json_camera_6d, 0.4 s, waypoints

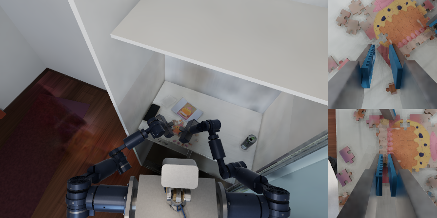R 116 182 1404, -41 27 87, 47 -75 45, 7. L 54 145 1426, 41 23 88, 46 79 -41, 17. Camera 1326, -1 -51 -86
{"right": {"position": [0.116, 0.182, 1.404], "rotation": [-0.780, -0.599, -0.180, 0.475, -0.754, 0.454], "gripper": 0.007}, "left": {"position": [0.054, 0.145, 1.426], "rotation": [0.788, -0.576, -0.216, 0.461, 0.785, -0.414], "gripper": 0.017}}

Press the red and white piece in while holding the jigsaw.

{"right": {"position": [0.116, 0.182, 1.404], "rotation": [-0.780, -0.599, -0.180, 0.475, -0.754, 0.454], "gripper": 0.000}, "left": {"position": [0.055, 0.144, 1.430], "rotation": [0.785, -0.579, -0.218, 0.463, 0.784, -0.414], "gripper": 0.016}}
